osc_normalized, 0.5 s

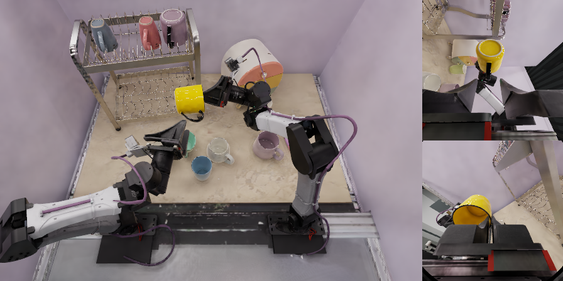R 372 43 294, 12 96 24, 75 7 -65, 5. L 233 93 308, 99 -14 8, -8 5 100, 57. Camera -114 10 858, 49 -1 -87, 0 -100 1

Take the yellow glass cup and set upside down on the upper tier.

[0.003, -0.002, 0.000, 0.000, 0.000, 0.000, 1.00, 0.275, -0.031, 0.013, 0.089, -0.101, 0.025, -0.27]
